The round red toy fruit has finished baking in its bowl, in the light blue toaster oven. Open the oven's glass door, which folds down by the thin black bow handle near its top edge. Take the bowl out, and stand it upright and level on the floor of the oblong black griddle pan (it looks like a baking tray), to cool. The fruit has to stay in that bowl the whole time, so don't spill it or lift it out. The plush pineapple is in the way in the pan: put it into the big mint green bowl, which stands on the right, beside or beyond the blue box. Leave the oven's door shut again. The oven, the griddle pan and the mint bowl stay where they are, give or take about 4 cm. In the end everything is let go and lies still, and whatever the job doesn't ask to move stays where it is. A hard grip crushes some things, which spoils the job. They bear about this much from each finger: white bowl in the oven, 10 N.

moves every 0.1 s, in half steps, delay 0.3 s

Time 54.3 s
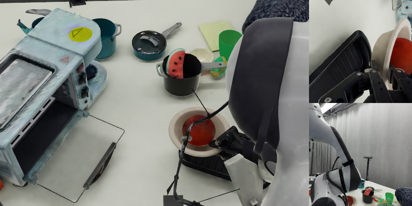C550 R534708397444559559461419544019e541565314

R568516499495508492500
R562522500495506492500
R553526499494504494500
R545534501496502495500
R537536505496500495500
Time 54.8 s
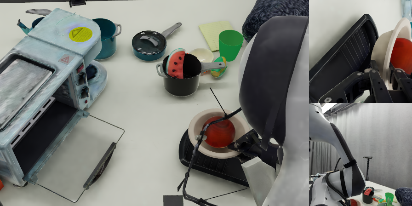C550 R545708396450560563463420547019e543565314

R531536511
R528528516
R524526518
R524526518
R523528520
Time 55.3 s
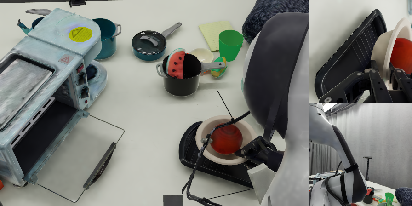C550 R549713394452562562463422549019e545566317

R523530520
R523526520
R522520517
R522514517
R521510519
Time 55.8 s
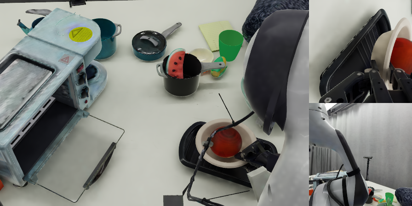C550 R549716394451562561462422549019e545568320

R521508519
R521508519
R519508515
R512508510
R507506504
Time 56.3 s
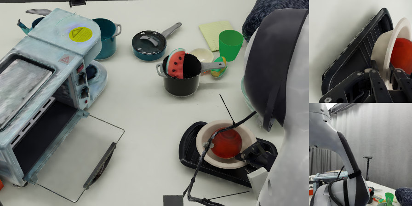C550 R550717395452562562462422549019e546569322

hold
hold
R497498498
R497496498
R497496498
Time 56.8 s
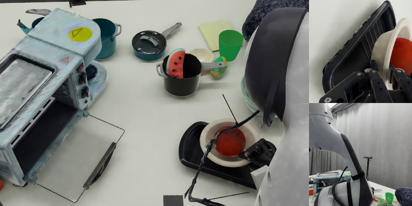C550 R552718396452562562462422549019e546570324

R497496498
R497496498
R497496498
R497496498
R497496498
R494504501492500495500
R492510505484502487500
R491518506481502485500
R489520510478502486500
R491520513480504487500
R497518512483504489500
R501520510488506492500
R503522507492506495500
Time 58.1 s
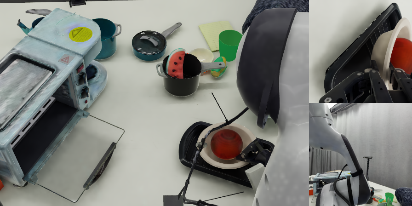C550 R550720396455569557457427553019e544570324

R505528503492506497500
R505528503492504497500
R504526505493504496500
R505520508493504496500
R505518508495502497506
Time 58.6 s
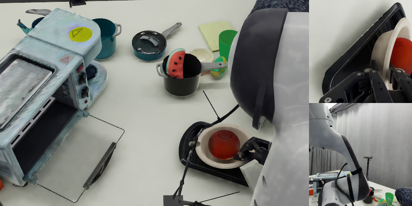C550 R550722397457572555455430556019e543570325

R505516508495502497506
R503516507495502497500
R502516504495502497500
R501512503
R501506503
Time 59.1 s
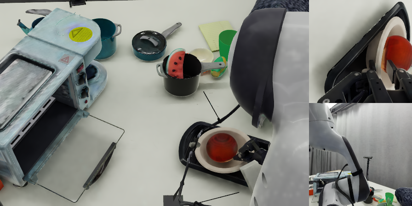C550 R550723397458572555455431557025e543571326

hold
hold
hold
hold
hold
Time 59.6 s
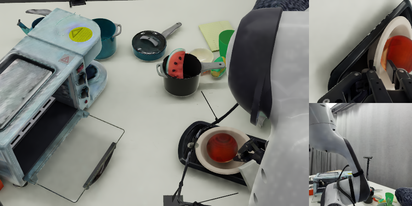C550 R550725398459574553455432558025e543572328

hold
hold
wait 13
R498500496
R498500496
hold
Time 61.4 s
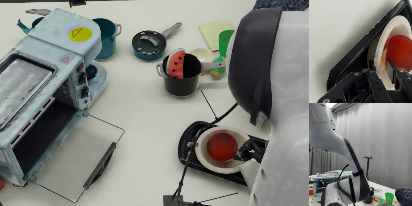C550 R550725398459574554455432558025e543572328

hold
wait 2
R508496491
R514492483
R521486475
R523482472
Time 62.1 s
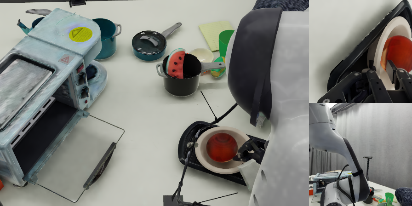C550 R550725397459574554455432559025e543571327

R528470464
R535462458
R537450450
R538442446
R520444451505498503540
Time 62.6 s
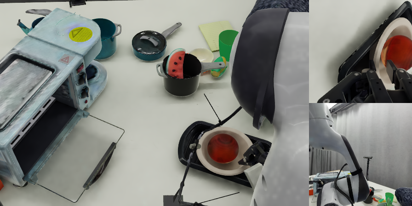C550 R554722392459575552454434559025e543569322

R500450457506496506540
R463460469506490509540
R437470476507486512540
R414476482509482515540
R401480488508478517530
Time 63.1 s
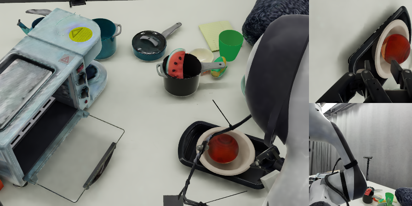C550 R558715384458574552454433558043e544564313

R397482490509478515520
R396484492509476515511
R397484490510478514500
R398486491512478515500
R424488496511484512500
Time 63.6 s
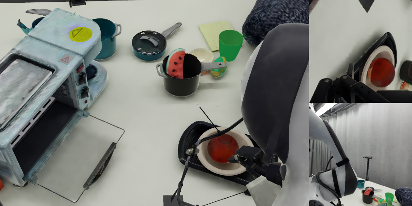C550 R541712380446568549454427551088e542562307

R424490496512484510500
R418490497512484510500
R406492494513482513500
R423494497512486510500
R422498495512486510500
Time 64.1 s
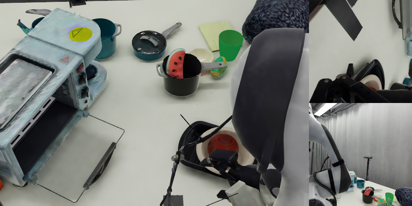C550 R525710378436563544454423544088e540562307

R420502495511486512500
R409504493511484512500
R427508495510488511500
R422510495510486511500
R418512494510486511500
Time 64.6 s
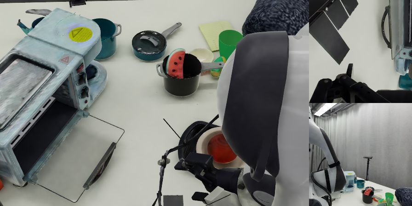C550 R509709375428557540456418537088e537562309

R407514492510484514500
R424514496510488511500
R421514496510488511500
R417514499510488511500
R406514498510486514500
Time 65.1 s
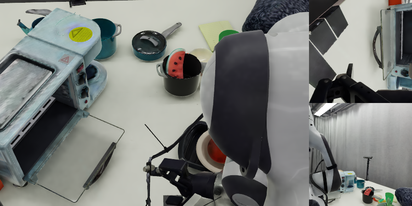C550 R494710371421552534457415531088e534564312

R422514502510488511500
R421518508510488511500
R416520512510490511500
R410520513510490511500
R403526518508490510500
